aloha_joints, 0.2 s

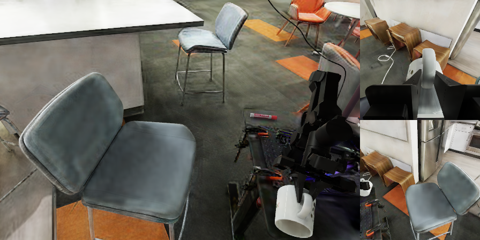R joints 72 25 9 -15 0 0, 74 229 263, 27 83 -49, 95 -31 0, 15. Camera 388 533 762, 7 -74 -67, -99 -14 5
[1.258, 0.428, 0.165, -0.256, -0.002, -0.001, 0.17]

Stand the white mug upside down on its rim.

[1.261, 0.600, 0.291, -0.332, 0.002, -0.003, 0.00]
